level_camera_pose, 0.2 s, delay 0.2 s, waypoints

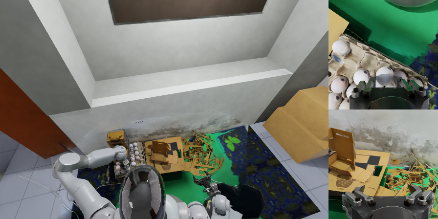R 268 1149 370, -23 57 79, 96 -3 29, 97. L -340 1270 454, 0 100 0, -73 0 -69, 39. Camera 1543, 0 74 68, 100 0 0
R567787343477557579596497529097 L415818364500600500427500431039

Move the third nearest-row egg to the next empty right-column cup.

L415816364500600499427499431028
